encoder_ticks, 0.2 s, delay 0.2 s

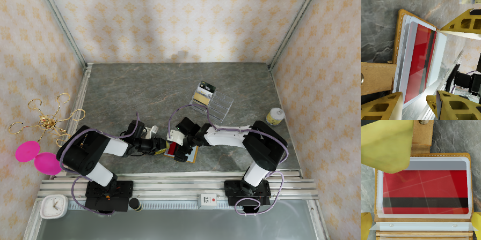R joints 53 96 49 -20 -9 -19, 190 -2 23, 11 42 -90, 97 -26 -1, 92. L joints -25 88 17 24 47 -51, 183 59 31, 6 -86 -50, 5 -50 86, 27. Camera -189 15 960, 49 -2 -87, -1 -100 2
2655,3137,2606,1825,1943,1827,92,1768,3054,2242,2327,2582,1466,27

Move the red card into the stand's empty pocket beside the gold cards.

2651,3129,2605,1812,1945,1822,93,1767,3062,2239,2321,2574,1468,28
